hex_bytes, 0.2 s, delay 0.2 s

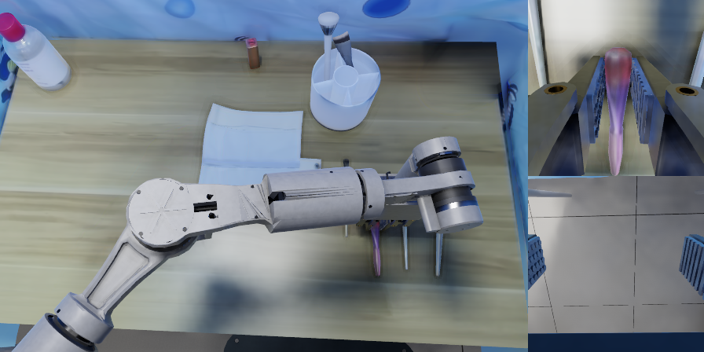R 515 637 128, -2 100 -1, 8 1 100, 81. L 163 750 171, 0 100 0, 100 0 -2, 17. Camera 768, -5 94 33, 100 5 0

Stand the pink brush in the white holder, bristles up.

8008008008008008000008A17D36DE7EA8D280EFFF
